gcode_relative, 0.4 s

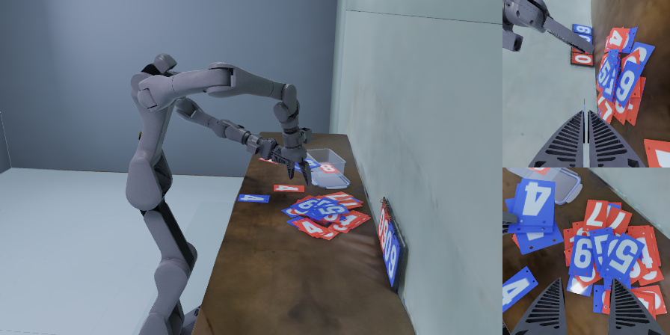R 565 -62 159, 18 27 -95, 76 -65 -4, 85. L 531 124 169, 84 -47 -26, -28 2 -96, 6. Camera 535 -1768 830, -9 93 -34, 99 10 0

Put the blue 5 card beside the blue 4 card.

T1 G91 G1 X29.9 Y-5.2 Z-14.8 A0.5 B-0.4 C-7.6 S84.7
T2 G91 G1 X22.4 Y39.4 Z9.4 A1.5 B6.1 C5.2 S0.8
